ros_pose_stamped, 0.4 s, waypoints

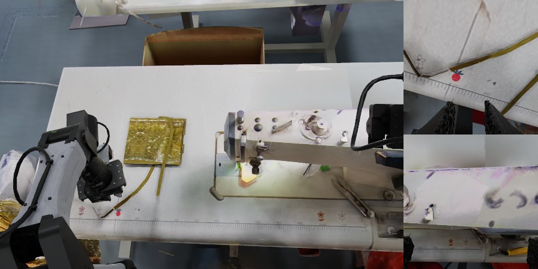R 272 -278 314, 45 -1 -89, -3 -100 -1, 94. L 209 288 81, -11 -3 -99, 37 -93 -1, 26. Camera 0 -6 864, 42 10 -90, 5 -99 -9
right_pose: {position: {x: 0.2724, y: -0.2784, z: 0.3139}, orientation: {x: -0.972, y: 0.015, z: -0.234, w: 0.001}}
right_gripper: {position: 0.0940}
left_pose: {position: {x: 0.2088, y: 0.2882, z: 0.0811}, orientation: {x: 0.980, y: 0.189, z: -0.057, w: 0.005}}
left_gripper: {position: 0.0263}

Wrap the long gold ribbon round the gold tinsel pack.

right_pose: {position: {x: 0.2723, y: -0.2783, z: 0.3140}, orientation: {x: -0.972, y: 0.015, z: -0.234, w: 0.001}}
left_pose: {position: {x: 0.2046, y: 0.3886, z: 0.0803}, orientation: {x: 0.906, y: 0.422, z: -0.018, w: 0.000}}
left_gripper: {position: 0.0294}
